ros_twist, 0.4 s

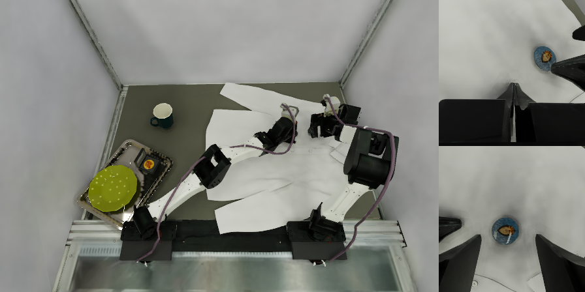R 433 -389 55, 75 20 -64, 25 -97 -1, 73. L 431 -297 21, 64 -67 -38, -56 -74 37, 0. Camera -176 13 949, 50 3 -86, 1 -100 -3

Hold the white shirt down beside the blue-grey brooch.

right_twist: {linear: {x: 0.009, y: 0.005, z: -0.038}, angular: {x: 0.00, y: 0.00, z: 0.00}}
right_gripper: {position: 0.074}
left_twist: {linear: {x: -0.003, y: 0.003, z: -0.028}, angular: {x: 0.04, y: 0.03, z: 0.00}}
left_gripper: {position: 0.000}
